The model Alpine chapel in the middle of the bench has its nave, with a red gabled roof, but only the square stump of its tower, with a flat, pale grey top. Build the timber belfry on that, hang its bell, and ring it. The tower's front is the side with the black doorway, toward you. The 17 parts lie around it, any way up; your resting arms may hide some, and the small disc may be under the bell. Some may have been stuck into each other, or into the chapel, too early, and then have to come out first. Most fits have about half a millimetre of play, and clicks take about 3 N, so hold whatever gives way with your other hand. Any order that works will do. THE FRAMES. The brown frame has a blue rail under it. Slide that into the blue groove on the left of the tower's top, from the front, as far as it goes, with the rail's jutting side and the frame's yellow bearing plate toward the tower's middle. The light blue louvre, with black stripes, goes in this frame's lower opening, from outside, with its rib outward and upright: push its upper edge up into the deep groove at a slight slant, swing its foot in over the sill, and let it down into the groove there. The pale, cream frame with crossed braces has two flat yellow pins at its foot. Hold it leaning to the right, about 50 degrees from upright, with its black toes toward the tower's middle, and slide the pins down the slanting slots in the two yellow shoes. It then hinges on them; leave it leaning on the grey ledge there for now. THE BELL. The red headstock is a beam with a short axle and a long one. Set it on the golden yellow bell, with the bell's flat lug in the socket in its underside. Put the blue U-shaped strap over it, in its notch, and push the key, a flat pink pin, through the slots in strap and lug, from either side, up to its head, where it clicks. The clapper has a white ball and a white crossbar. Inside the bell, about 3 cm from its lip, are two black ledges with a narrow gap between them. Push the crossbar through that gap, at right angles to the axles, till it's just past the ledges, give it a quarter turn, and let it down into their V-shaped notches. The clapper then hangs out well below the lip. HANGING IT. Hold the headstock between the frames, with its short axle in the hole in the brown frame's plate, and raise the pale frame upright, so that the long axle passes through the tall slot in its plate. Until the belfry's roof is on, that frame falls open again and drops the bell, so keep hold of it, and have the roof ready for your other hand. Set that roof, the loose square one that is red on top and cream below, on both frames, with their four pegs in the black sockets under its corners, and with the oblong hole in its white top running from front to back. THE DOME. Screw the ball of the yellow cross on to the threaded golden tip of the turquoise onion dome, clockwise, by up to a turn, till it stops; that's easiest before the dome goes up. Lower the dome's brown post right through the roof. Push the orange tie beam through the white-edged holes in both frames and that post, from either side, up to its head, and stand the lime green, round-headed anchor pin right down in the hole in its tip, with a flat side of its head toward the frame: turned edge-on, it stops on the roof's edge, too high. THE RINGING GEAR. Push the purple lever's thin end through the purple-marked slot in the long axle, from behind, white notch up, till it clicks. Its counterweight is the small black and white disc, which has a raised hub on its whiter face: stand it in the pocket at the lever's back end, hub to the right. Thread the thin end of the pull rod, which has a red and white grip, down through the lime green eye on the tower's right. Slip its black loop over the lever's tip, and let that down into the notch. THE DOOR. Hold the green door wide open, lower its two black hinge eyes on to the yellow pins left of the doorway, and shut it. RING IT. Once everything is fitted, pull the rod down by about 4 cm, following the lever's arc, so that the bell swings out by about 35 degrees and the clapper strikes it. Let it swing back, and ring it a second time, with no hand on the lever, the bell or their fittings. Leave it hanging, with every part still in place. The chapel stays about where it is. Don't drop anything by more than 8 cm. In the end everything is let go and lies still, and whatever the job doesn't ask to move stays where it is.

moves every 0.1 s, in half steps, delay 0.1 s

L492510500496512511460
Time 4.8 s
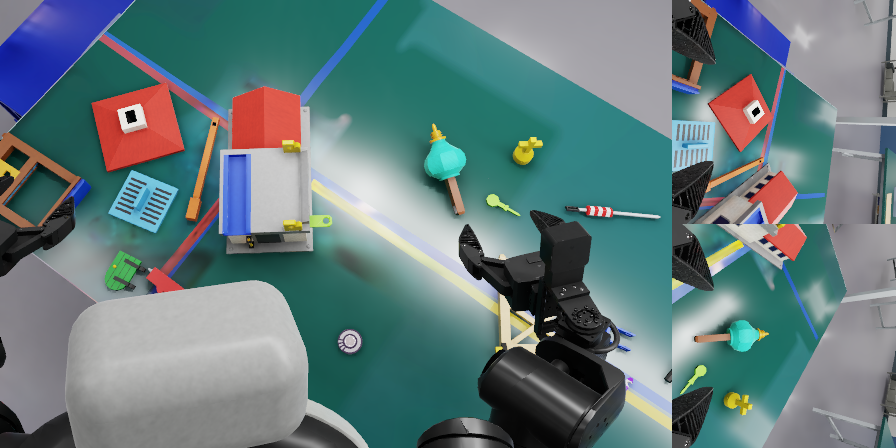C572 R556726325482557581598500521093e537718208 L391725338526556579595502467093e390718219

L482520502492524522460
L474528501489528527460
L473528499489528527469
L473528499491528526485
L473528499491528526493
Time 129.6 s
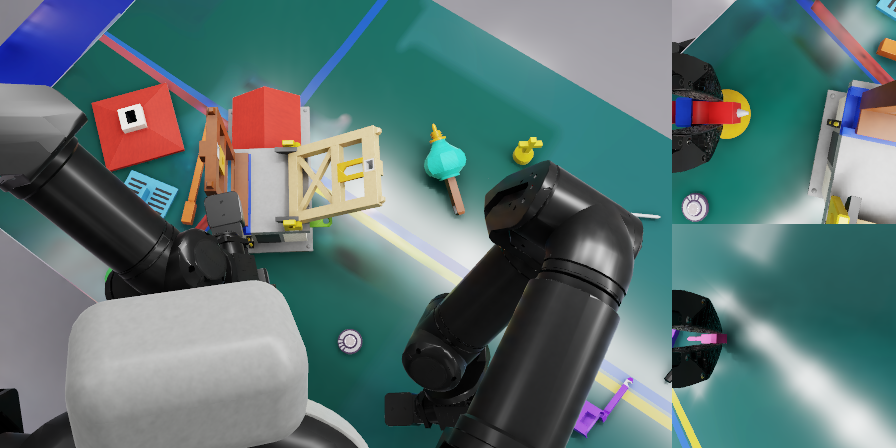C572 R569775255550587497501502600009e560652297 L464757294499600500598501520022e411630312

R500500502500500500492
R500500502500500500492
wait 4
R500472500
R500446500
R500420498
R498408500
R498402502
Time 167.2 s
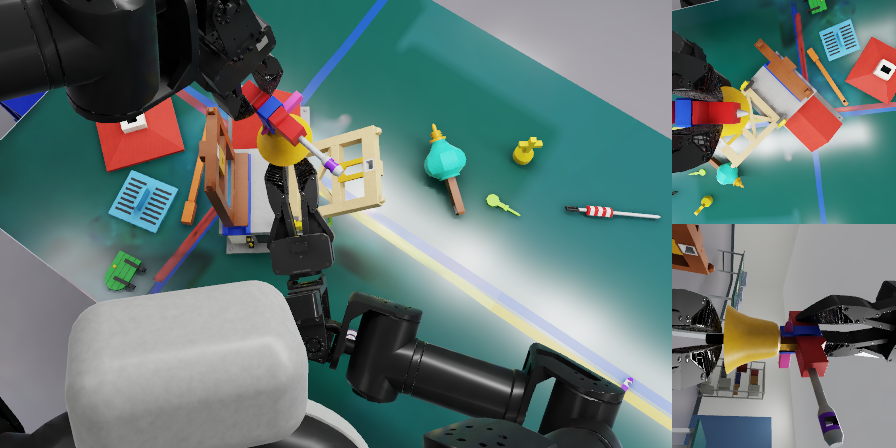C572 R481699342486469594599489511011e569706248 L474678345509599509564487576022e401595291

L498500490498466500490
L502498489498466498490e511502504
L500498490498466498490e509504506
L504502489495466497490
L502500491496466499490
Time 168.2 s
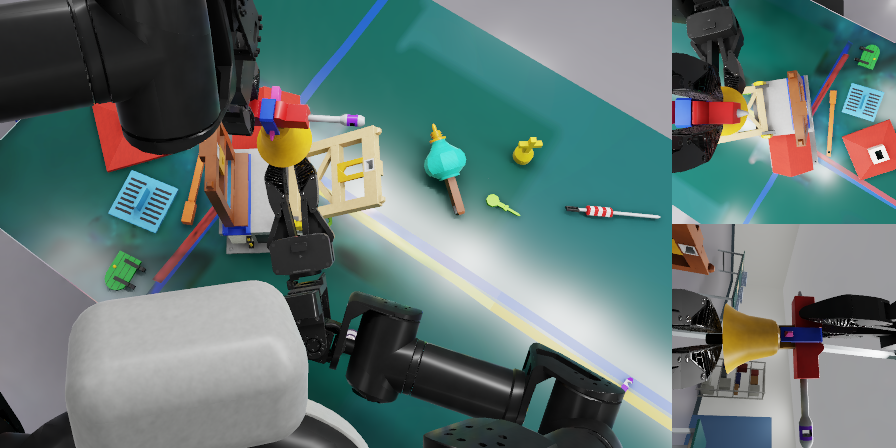C572 R481699342486469594599489511011e569706248 L472678341505600508505491600022e409594291

L509500492497466496490
L507498494498482498490
L506498499
L504500501
L504500499
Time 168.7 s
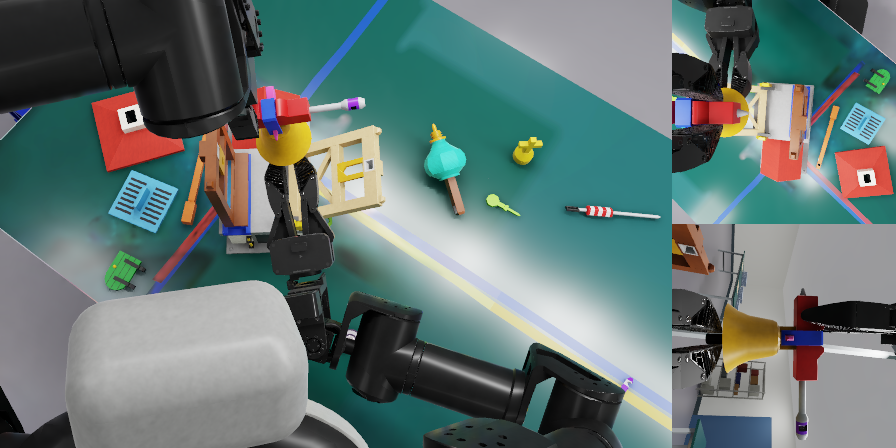C572 R481699342486469594599489511011e569706248 L472678340506600508490493599022e411595293

L504500499
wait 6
R498504502502500500491
R499508504504500499491
R497508507
R496504503
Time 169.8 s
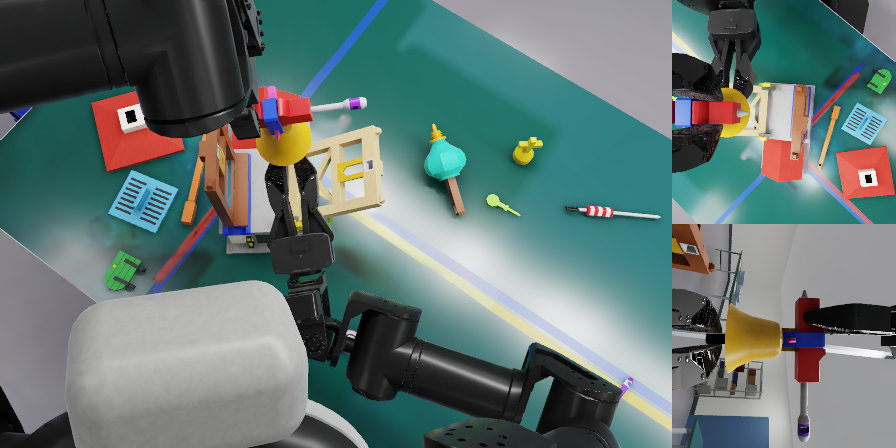C572 R481700342486468594599488511011e568707248 L473678340506600508490493599022e411595293

R498500500
R500506500
R500510500
R498512500
R498508500
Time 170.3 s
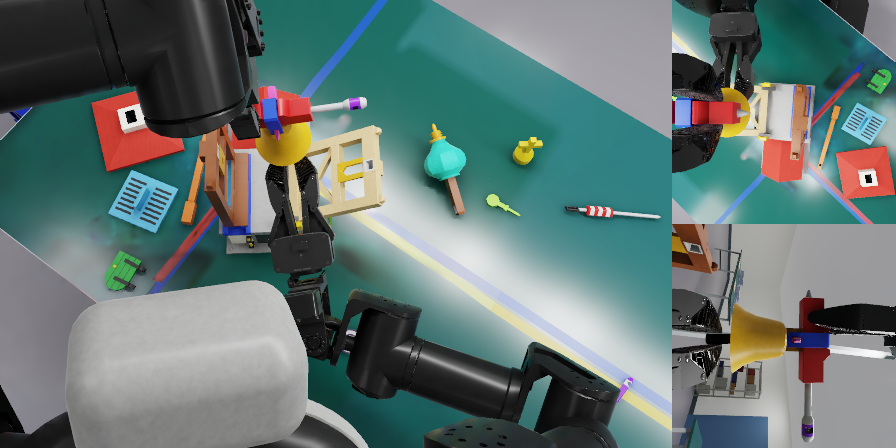C572 R481701343486468593599488511011e568707248 L473678340506600508490493599022e411595293

R498504500
R500504498
hold
R498504498
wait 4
R500502500502500498520
R500502500502500498520
R500500502500500500518
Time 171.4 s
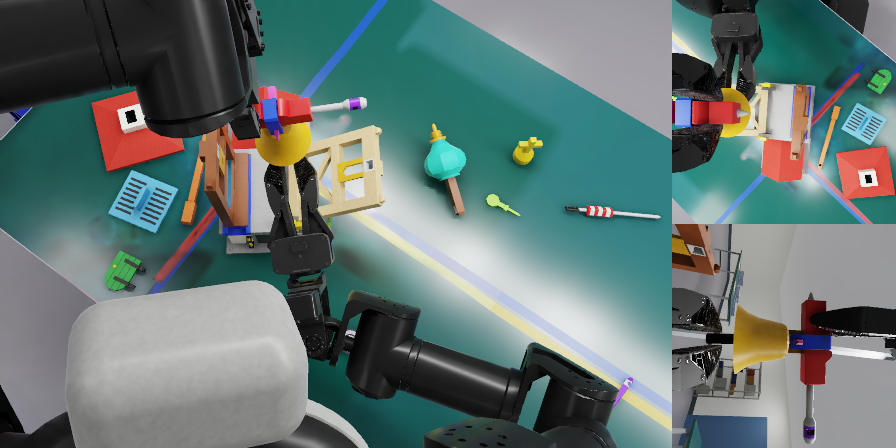C572 R481702342485468593599487511022e568707248 L473678340506600507490493599022e411595293

R500496502500500500508
R500496500
R500494500
R502496500
hold
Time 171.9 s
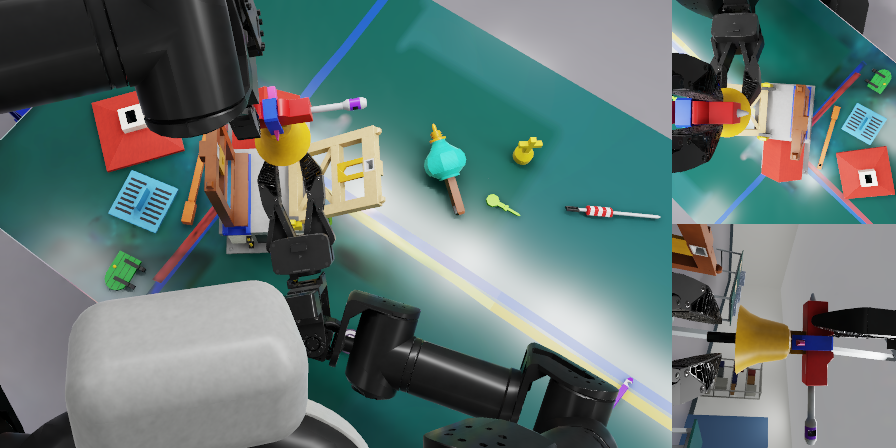C572 R481702342485468594599487511030e568707248 L473678340506600507490493599022e411595293

hold
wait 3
R509510492
R519520482
R534534477498492498520
R542538477493484497520
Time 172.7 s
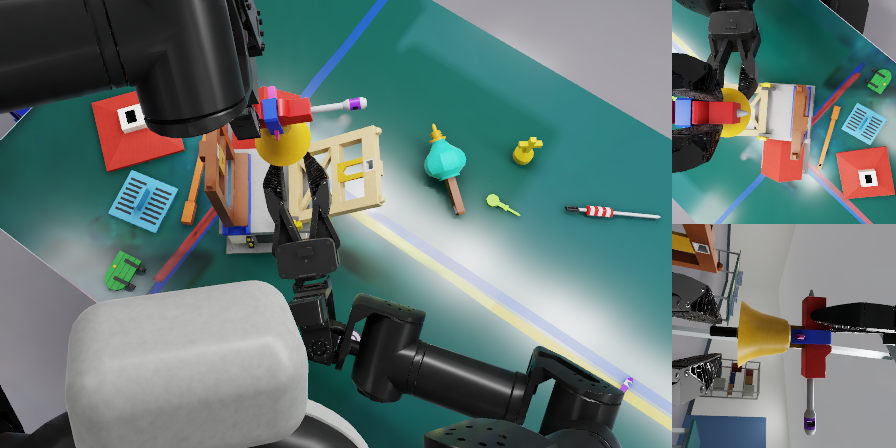C572 R485705339481468593598488516039e574702246 L473678340506600507490493599022e411597294

R556532493491474496516 L495528505498500502490
R557522501491466496506 L491558508497502505490
R560514512493472493500 L485578507495504507490
R552508514493476493500 L483580507495504507490
R541504512495478497500 L485572507495504507490
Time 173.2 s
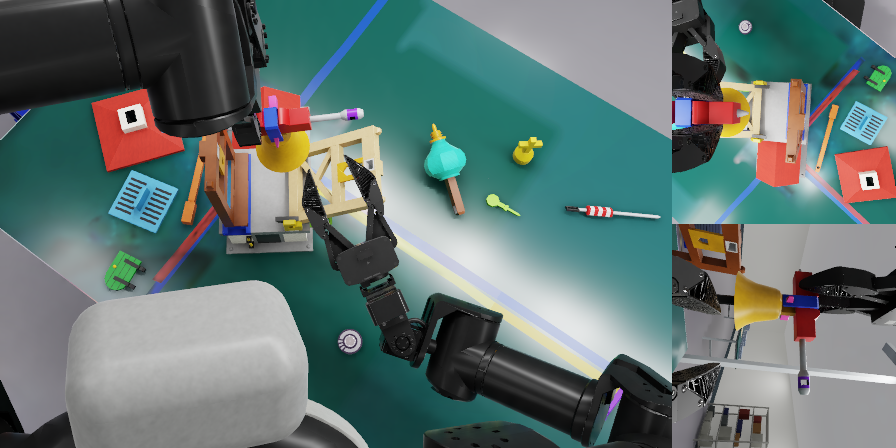C572 R496708339458475587591487540050e585691243 L471690342503600506492495600022e412601297

R544506514495478497500 L485572507495504507490
R544510514493476495500 L485574507495504507490
R546506515493478495500 L483572506495504507490
R546508517495478495500 L483572506495504505490
R546510517493474495500 L483576506495504505490
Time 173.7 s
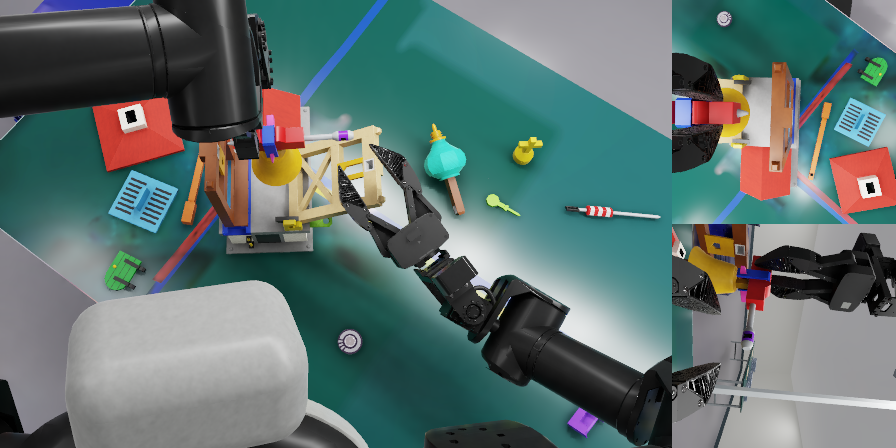C572 R506709342437481575577489562050e591681244 L468709344499600502497498600022e413610304

R544512516495480495500 L482566504495502505490e497548527
R544516516495478497500 L484558501e493548524
R544526514491472498500 L489554498498500500490
R545530520493474495500 L491534498
R536528515495476495500 L493514497
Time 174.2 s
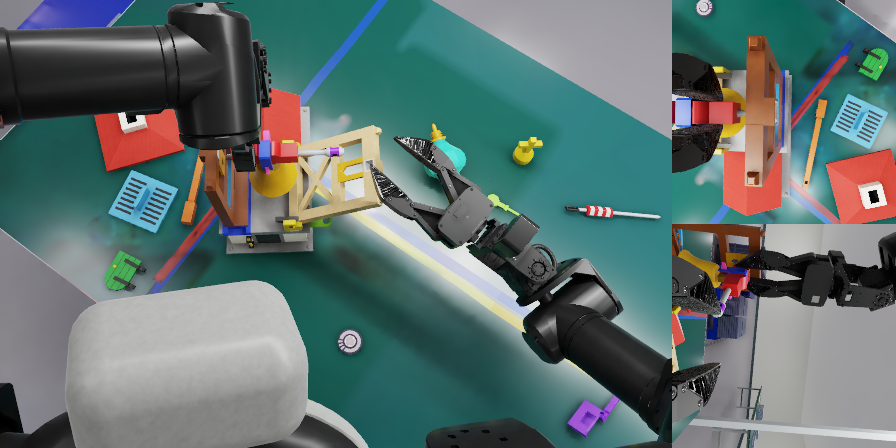C572 R516713345421486560562491578050e592679246 L466720344497600500498500600022e412617308

R525534511493476497500 L496502501
R520540510493478497500 L496502501e493516507
R512544508493478497500 Le493518507
R507544507495478497500 L503502495
R506542507495478497500
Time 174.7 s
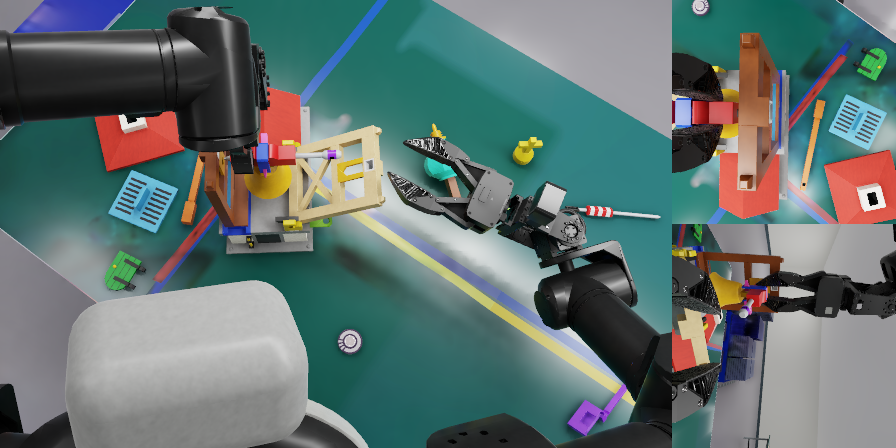C572 R519724345408492539540494592050e585685255 L465721344497600500498500600022e412619309

R504542507493478497500
R502542508493478497500
R500538508495480497500
R502524508498490498500
R493514507498494498500
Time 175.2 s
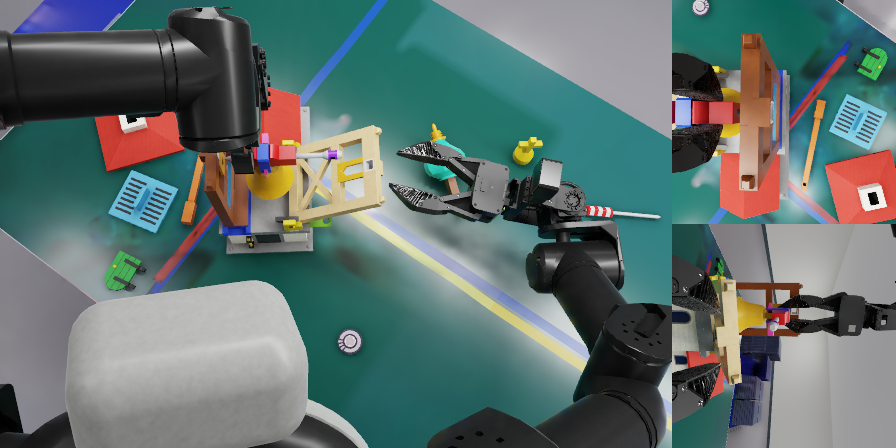C572 R519732346403495524525498597050e577692263 L465720344496600500498500600022e412620309

R486514503498492498500
R482510502498490500500
R490508502
R493506504500498500500 Le497510505
R492506502500496498500 Le497510505
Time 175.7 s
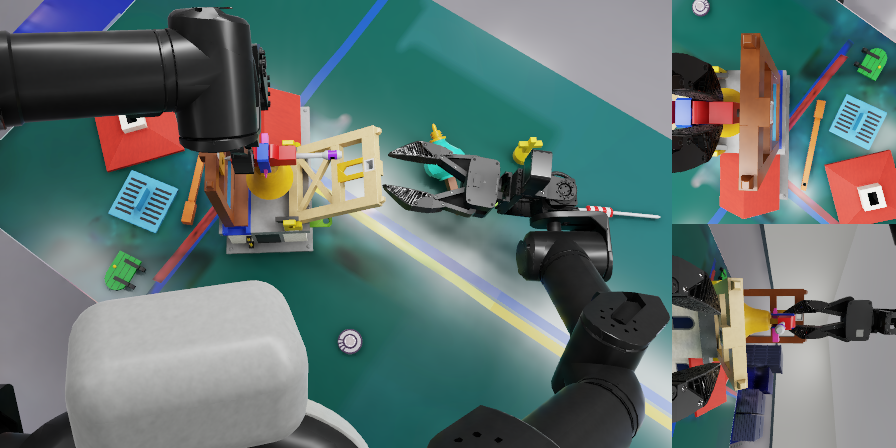C572 R516735346402495518519499598050e572694266 L465720345496600500498499600022e411620309

R488504502
R490504502498496500500
R490508500
R490506502498498500500
R496504503
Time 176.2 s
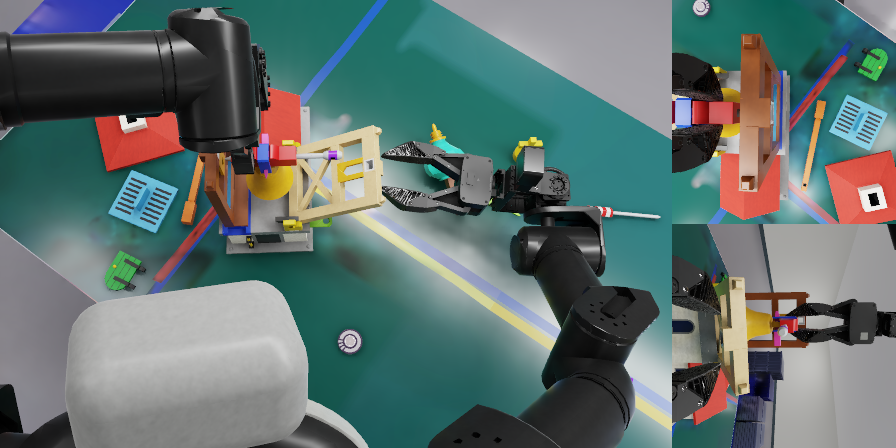C572 R514735346401496515515500599050e570695268 L465721344496600500498500600022e411621309

hold
hold
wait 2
L500500498
L498500498502500502490
L498504498
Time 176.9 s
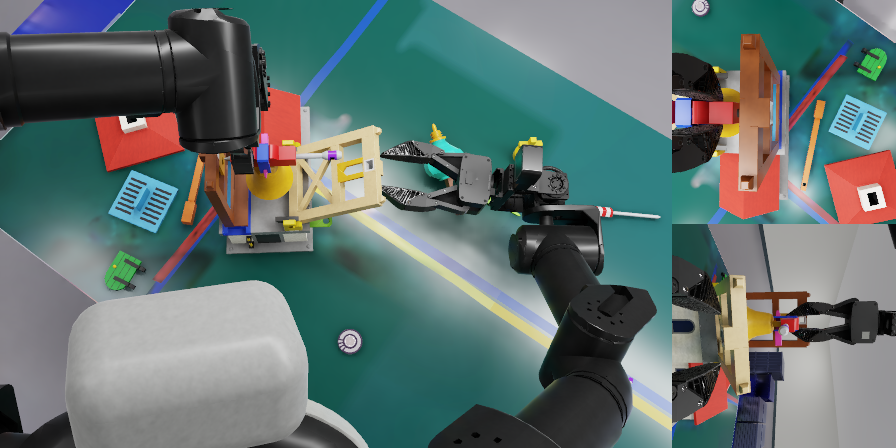C572 R514736346401496515515500599050e570695269 L465720344496600501498499600022e411621309

L500510498
L500508498
L498508498
L496510501
L498508500
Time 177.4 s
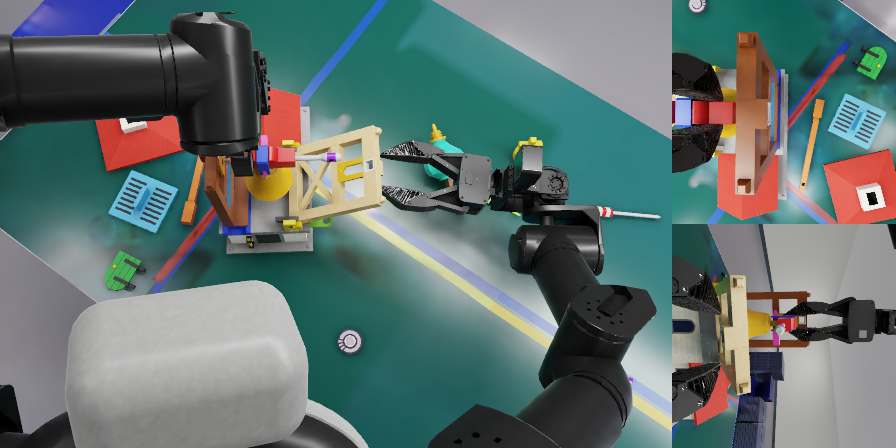C572 R514736346401496515515500599050e570695269 L465722344496600501498499600022e411622309

L494504499
L488502500
L488502500
L488500502
L488500502
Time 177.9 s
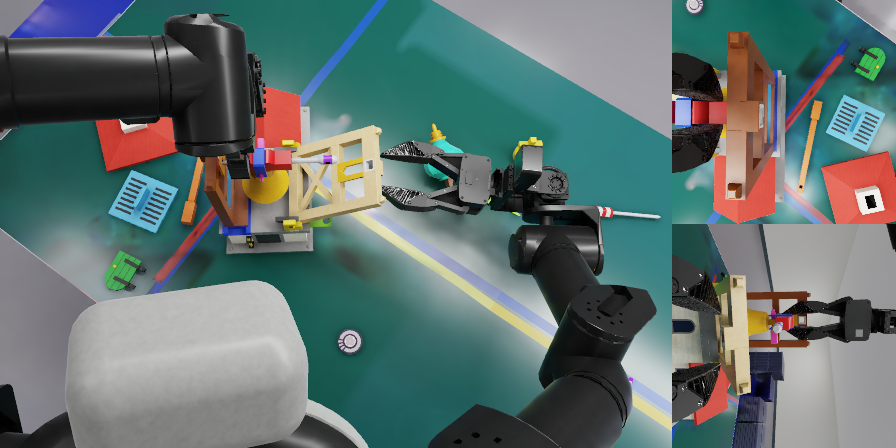C572 R514736346401496515515500599050e570695269 L463723344496600500498499600022e409622310

L488500502
L495500503
L496498503
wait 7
R494490499502498498500
R487480498501496496500
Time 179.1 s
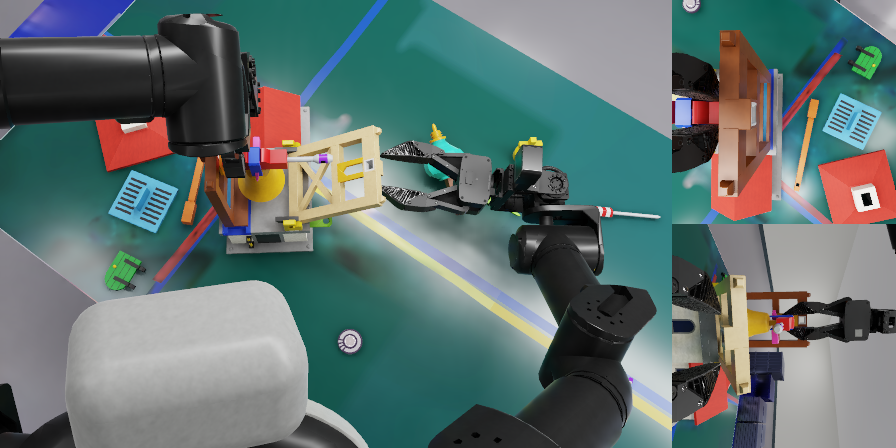C572 R513736346401496515515500599050e571694268 L462723344496600501498499600022e408622309

R485472499501496496500
R484472499499496496500
R481470498499494494500
R479466498501492494500
R480466500501492494500
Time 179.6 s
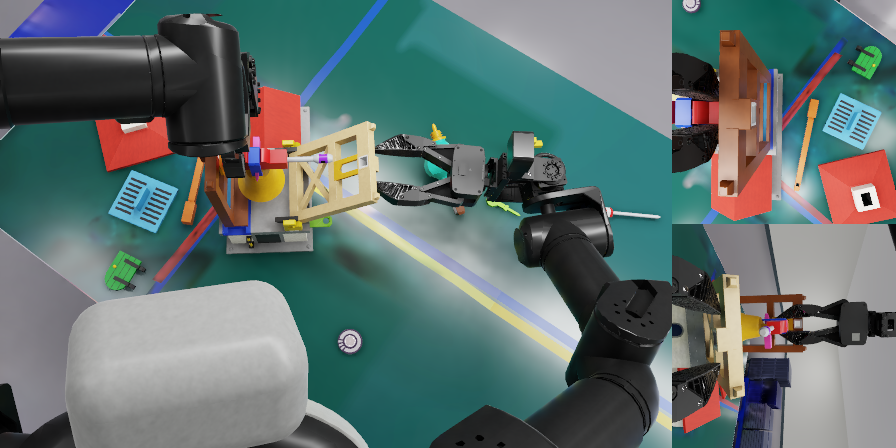C572 R509729346401502510510500599050e577688268 L462723344496600501498499600022e408622309

R478468500500492492500
R475468499500492492500
R473468499502492491500
R484480499501496496500
R494490499
